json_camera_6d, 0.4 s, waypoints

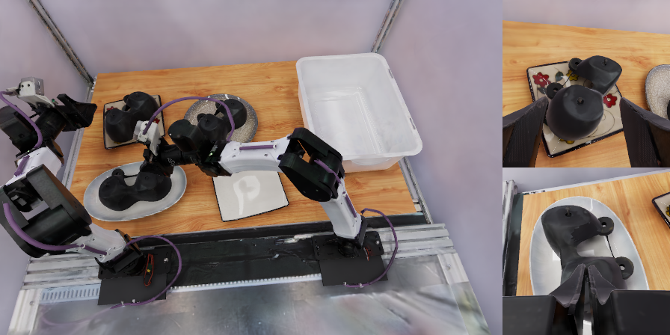R -297 -1 785, -97 11 22, 3 -84 54, 6. L -487 -175 813, 16 -79 59, 96 -2 -30, 69. Camera 847, -1 -47 -88
{"right": {"position": [-0.297, -0.001, 0.785], "rotation": [-0.247, -0.529, -0.812, 0.030, -0.841, 0.540], "gripper": 0.006}, "left": {"position": [-0.487, -0.175, 0.813], "rotation": [-0.247, -0.610, -0.753, 0.955, -0.022, -0.295], "gripper": 0.069}}

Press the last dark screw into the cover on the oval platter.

{"right": {"position": [-0.299, 0.010, 0.806], "rotation": [-0.261, -0.546, -0.796, 0.049, -0.831, 0.553], "gripper": 0.000}, "left": {"position": [-0.487, -0.175, 0.813], "rotation": [-0.246, -0.610, -0.753, 0.955, -0.021, -0.295], "gripper": 0.069}}
